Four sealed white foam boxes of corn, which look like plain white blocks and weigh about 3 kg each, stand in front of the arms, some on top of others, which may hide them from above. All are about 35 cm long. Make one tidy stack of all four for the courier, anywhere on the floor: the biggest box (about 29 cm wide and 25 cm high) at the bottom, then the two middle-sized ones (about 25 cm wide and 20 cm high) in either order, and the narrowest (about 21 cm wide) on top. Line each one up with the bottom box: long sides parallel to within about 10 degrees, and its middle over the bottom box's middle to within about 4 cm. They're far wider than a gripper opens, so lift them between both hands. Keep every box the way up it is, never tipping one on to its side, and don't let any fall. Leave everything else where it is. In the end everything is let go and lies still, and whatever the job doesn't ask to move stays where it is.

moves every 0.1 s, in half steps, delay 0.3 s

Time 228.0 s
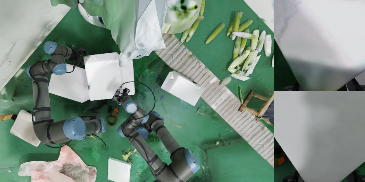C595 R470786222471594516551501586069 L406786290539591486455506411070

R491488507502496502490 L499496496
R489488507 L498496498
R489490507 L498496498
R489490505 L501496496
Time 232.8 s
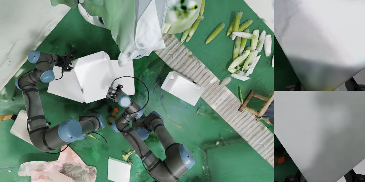C595 R459785228469595510533501594065 L382786282541591494473506404067

R477490521503492505490 L473498494500492500490
R475490521501492504490 L473496494500492500490
R477490521502490502490 L471498494500492500490
R482490516502494502490 L482498495
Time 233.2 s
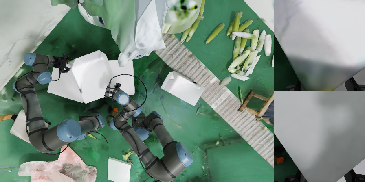C595 R456785230468594509529501596064 L376785281542591496478506403066

R484490514502494502490 L484498496500496498490
R484492516502494502490 L484496498500494498490
R482492516502494502490 L482496495500494498490
R482492514502494502490 L486498498500494500490
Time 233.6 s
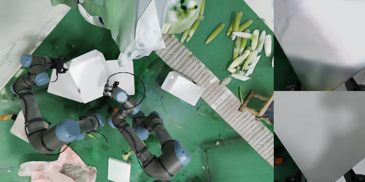C595 R454785232468594507525501597064 L372785280542591498482506402066

R482490514 L486498496
R482490516502494502490 L484498496500496500490
R484490512 L488498496
R486492512 L490498497500496498490
